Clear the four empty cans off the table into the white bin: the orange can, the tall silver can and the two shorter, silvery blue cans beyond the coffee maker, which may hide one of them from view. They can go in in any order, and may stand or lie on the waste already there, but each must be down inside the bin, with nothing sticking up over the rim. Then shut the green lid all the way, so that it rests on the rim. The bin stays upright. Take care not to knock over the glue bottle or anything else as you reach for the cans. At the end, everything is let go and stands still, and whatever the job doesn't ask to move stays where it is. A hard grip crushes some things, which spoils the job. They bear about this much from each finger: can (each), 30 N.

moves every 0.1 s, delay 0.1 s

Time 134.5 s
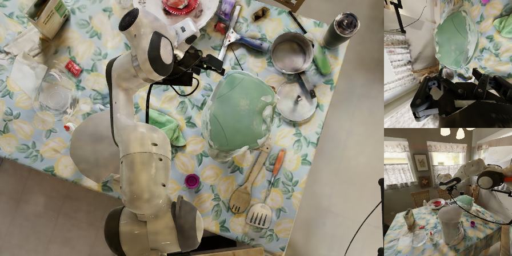C582 R517804336562577483426564518088e479735230

hold
hold
hold
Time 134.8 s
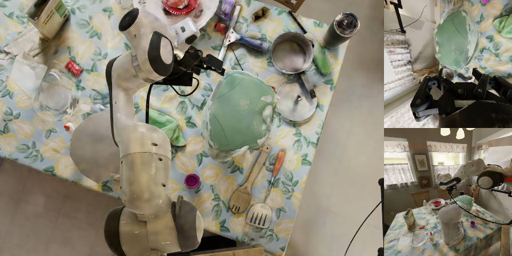C582 R517804336562577483426564518088e479735230

done
